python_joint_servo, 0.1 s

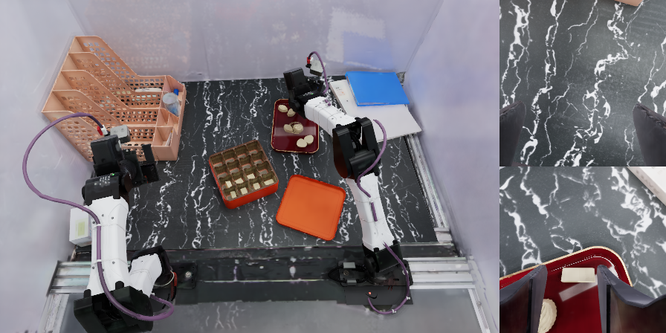R joints 21 141 116 -14 37 30, 616 -165 70, 79 -35 -50, -43 -90 -4, 43. L joints 14 51 51 -45 -1 0, 241 365 177, 68 17 -71, 24 -97 0, 92. Camera -195 21 954, 51 2 -86, -1 -100 -3
right.servo_j([0.365, 2.459, 2.027, -0.252, 0.653, 0.523])
right.gripper.move(0.043)
left.servo_j([0.237, 0.898, 0.886, -0.780, -0.011, -0.004])
left.gripper.move(0.092)

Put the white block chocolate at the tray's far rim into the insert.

right.servo_j([0.370, 2.542, 2.095, -0.312, 0.700, 0.581])
right.gripper.move(0.044)
